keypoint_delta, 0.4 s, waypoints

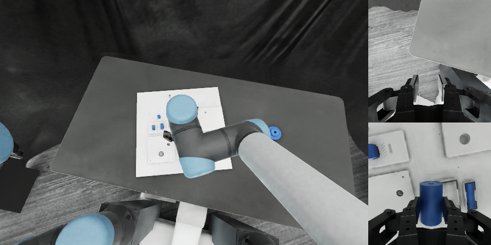R -6 685 195, 0 100 0, 100 0 -10, 30. L -468 490 105, 0 100 0, 100 0 9, 29. Camera 758, 0 93 37, 100 0 0

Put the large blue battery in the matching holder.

R530504490531500494470500507 L500500500505500501496500500
